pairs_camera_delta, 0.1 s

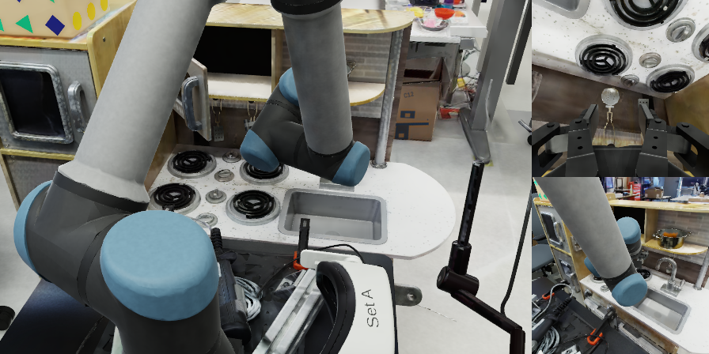R 1 -104 1201, -22 21 95, -95 17 -26, 42. Camera 786, 0 -83 -56

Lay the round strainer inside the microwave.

position x=+4 y=-4 z=+24 rotation rx=+1.3 ry=-0.6 rz=-0.3 grip=-1
